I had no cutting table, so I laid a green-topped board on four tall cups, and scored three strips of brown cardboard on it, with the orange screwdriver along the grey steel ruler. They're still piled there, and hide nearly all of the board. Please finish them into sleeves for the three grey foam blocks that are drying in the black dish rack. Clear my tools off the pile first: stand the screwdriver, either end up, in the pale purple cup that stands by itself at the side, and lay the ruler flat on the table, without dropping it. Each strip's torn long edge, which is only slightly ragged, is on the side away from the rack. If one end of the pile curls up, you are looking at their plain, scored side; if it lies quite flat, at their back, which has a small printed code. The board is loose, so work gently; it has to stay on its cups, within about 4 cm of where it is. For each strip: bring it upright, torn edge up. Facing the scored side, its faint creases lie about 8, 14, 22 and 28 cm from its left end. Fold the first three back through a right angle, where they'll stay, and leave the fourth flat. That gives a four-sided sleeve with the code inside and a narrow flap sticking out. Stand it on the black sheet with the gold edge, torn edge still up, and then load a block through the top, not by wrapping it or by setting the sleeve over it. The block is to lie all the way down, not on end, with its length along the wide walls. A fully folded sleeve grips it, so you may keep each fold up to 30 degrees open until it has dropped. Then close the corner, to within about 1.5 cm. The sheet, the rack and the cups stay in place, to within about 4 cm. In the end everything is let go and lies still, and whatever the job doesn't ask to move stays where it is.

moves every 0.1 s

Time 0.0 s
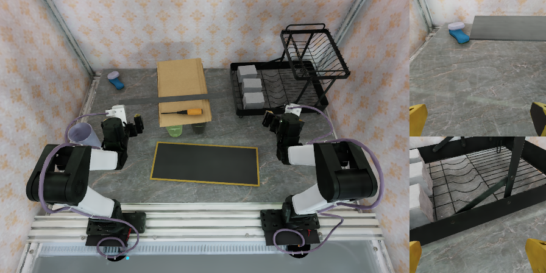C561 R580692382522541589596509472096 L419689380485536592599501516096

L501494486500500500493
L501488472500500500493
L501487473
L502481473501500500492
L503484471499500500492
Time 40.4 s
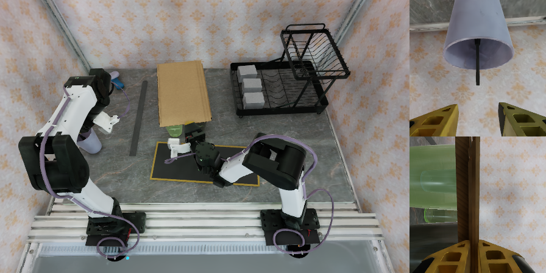C561 R484675364464501593499400500008 L389667357431572502495498400037

R501499499500500500495
R501500500500500500495
R501500500500500500506
hold
hold
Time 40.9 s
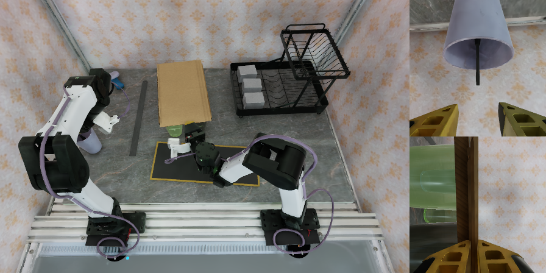C561 R484675364464501593499400500007 L389667357431572502495498400037

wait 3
R501498500 L508499508502497494500
R501495500498500499500 L516498516505493488500
R501493499 L523499522507490483500
R500490499496500499500 L528509521504488479500
R500489499495500499500 L530516517501487477500
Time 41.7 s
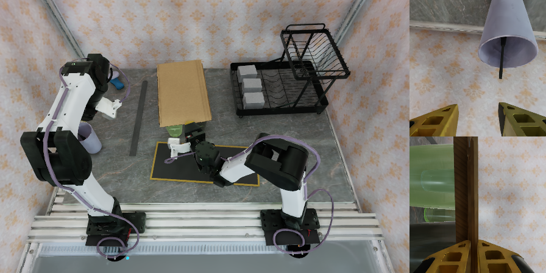C561 R484674364464502593498400502007 L394661366440579509503513401037

R498487500495500500500 L532516515501487476500
R490489499496500501500 L533515515502487475505
R483490497 L533515515502487475505
R477491495 L534515516502487474500
R473493493 L534516517502487474500
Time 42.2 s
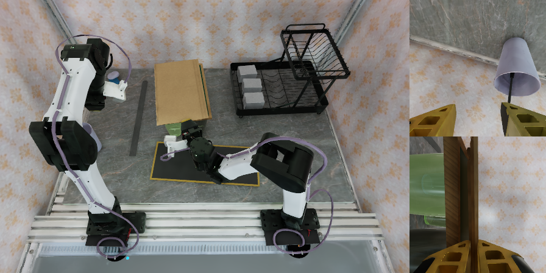C561 R480672364463505593497400505007 L403660375460591512521522405042

R472496492499500502500 L535516518502487474500
R474501493 L535515519502487474500
R484505496500502501500 L534515518501487475500
R491507498501503501500 L532515516500489477500
R496507498502503501500 L528516512499491480500
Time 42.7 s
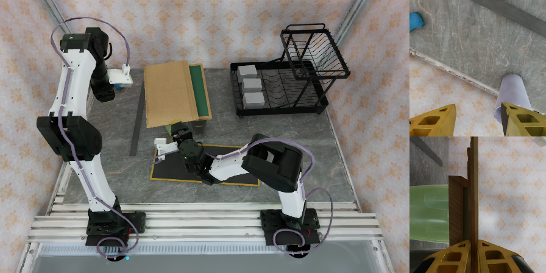C561 R473673362461506592497400505007 L412658384480596518539525411042

R498501498502503502500 L522516507497493484500
R498500498503503502500 L520516506497494486505
R498500498503502502500 L518516508497495487505
R499501498503502502500 L518516508498496487500
R499501498502502502500 L517516509498496488500
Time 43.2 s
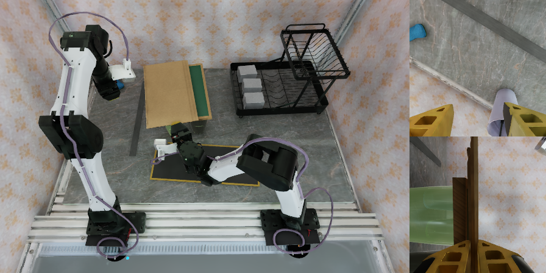C561 R472674363461503592498400503007 L416658386489597520547523415046

R499501498502502502500 L517515509498496488500
R500502497502502501500 L516514511499496489500
R500502497502502501500 L516514512499497489500
R500501497502502501500 L513515510498498491500
R500501497501502501500 L511515509497499492500
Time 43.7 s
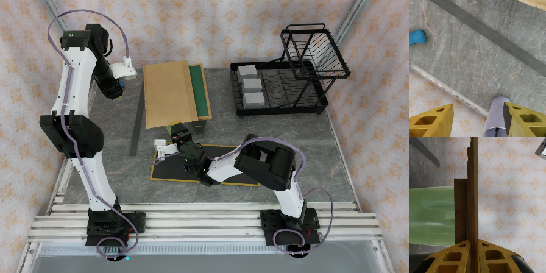C561 R472674363461502592498400501007 L419658387494598521551521417046

R500501497 L510515508497499493500
R500501497 L509515507497499494500
R500501498 L509516506497500494500
L509516505497500494500
L507514505497500495500
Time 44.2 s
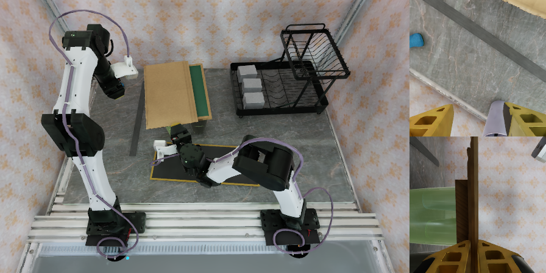C561 R472675362462501592499400501007 L420660388497598520553519417046

L505511503497500496500
L503506502
hold
L500497500
L499496500
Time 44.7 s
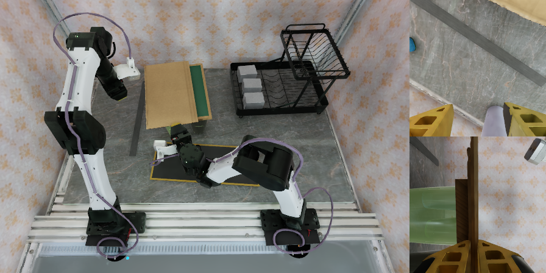C561 R472675362462501593499400500007 L422663389500598517553515417046

L498496500
L499496500
L499496500
L499497500
L499498500
L499498500
L499498499
L499498499
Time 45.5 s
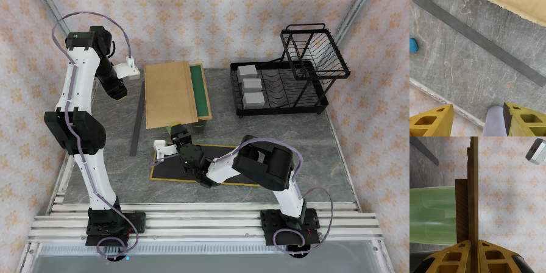C561 R472675362462501593499400500007 L422662389500598518553515417046

L499499499
hold
R500500500500500500538 L502500501503494496500
R500500500500500500538 L504501502505489490500
R500500500500500500524 L507503503506484486500
L510498506509482483500
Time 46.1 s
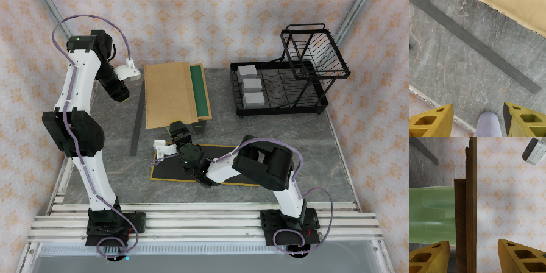C561 R472675362463501593499400500046 L423665388505598518561511422046

L509495509511480482500
L509494510512479481500
R506500486 L509495511512480481500
R512500472 L509495512512480481500
R514500469 L508494512511484485500
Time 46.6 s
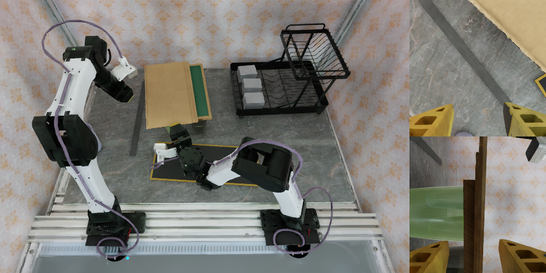C561 R472678358462503593496400501047 L426666389518594529580503440046

R523491467499499503500 L508493512511485485505
R530476470498500508500 L508492512511485485505
R531470476497501511500 L506492510510486487500
R533468480492500514500 L505492511511485486500
R537474485487498514500 L506492512511484485500
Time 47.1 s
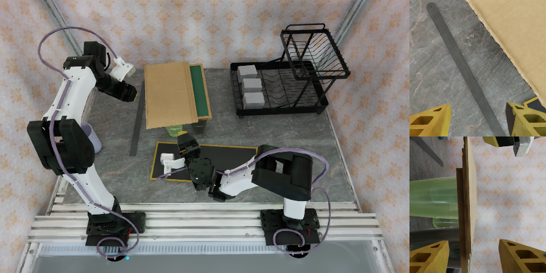C561 R481671347460503592503400505047 L429667390525589539589495455051

R535484488487497510500 L505492510510487487500
R535487488485496510500 L505491512511486486500
R534493487483494509500 L505491512512485485500
R531499488484493506500 L504491510511487487500
R533497488483493507500 L504489512511486487500
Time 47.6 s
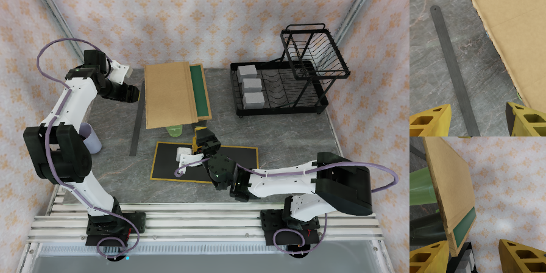C561 R493659343457508590520404518047 L431669391530582549594484471051

R535499487481492507500 L505488514512485486500
R531505487482492505500 L505490511511487487500
R533503486481492506500 L506490511512486486500
R532507485480491505500 L507488513513486486500
R530509486481492504500 L506487512512487487500
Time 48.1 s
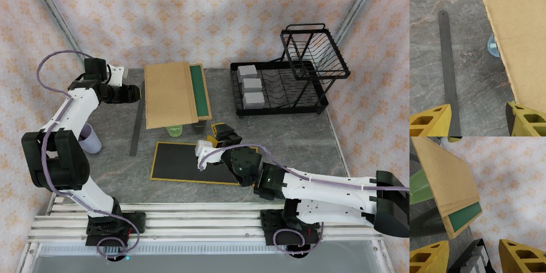C561 R506651340450516585531412535047 L431671393530575559595471488051

R527507486483492505500 L507485512512489488500
R521508486484492504500 L507485512512490490500
R518505487486493504500 L507486510511492491500
R515501488488494504500 L506487509510493493500
R512497489490494505500 L504487508510494494500
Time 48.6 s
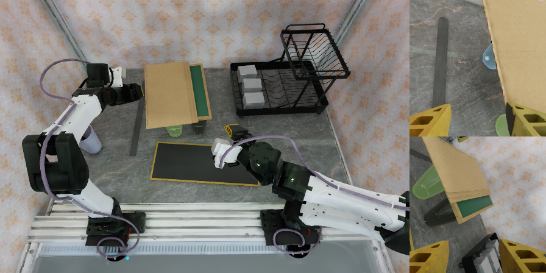C561 R514651337445525580534419548047 L433671394531568566592461497051

R510495490491495505500 L503487507509494496500
R507496492493496505500 L502487506508496497500
R503496493495496504500 L504488508510491494505
R502497494497497504500 L505490508511487490505
R502495495498497504500 L504491507511488492500
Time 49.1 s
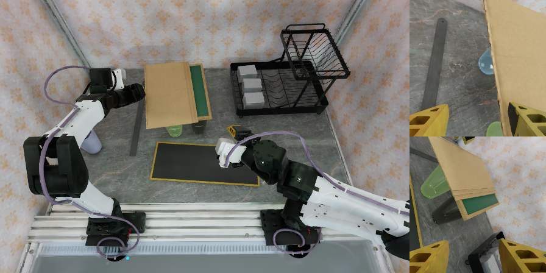C561 R516652336443529577533422553047 L435672395530564570589454504055

R502494495498498504500 L503487510512486490500
R502494495498498504500 L502484513514483488500
R502494497499498504500 L502483510513486490500
R501495498 L500482509512490494500
R500498499 L497480509511493497500
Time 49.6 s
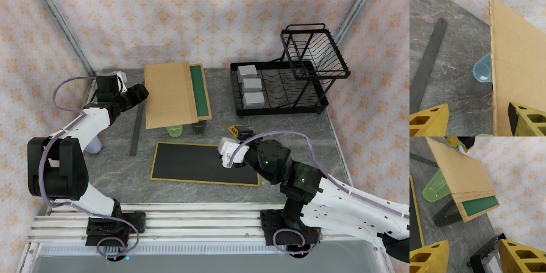C561 R517650335441527576535424555047 L437673396527558577582444513055

L496481507510495499500
L498485505508497500500
L498487503507498501500
L499489503506499501500
L500491503505499501500
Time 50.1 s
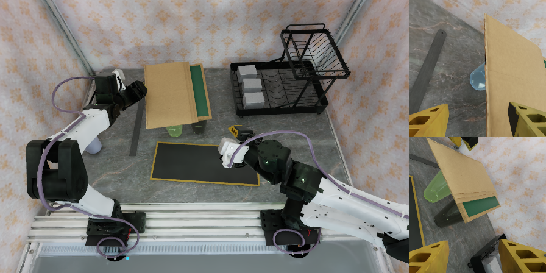C561 R516650335441528576535424555047 L436670397525553581581443512055

L500495502
hold
hold
hold
L502503500500500492500
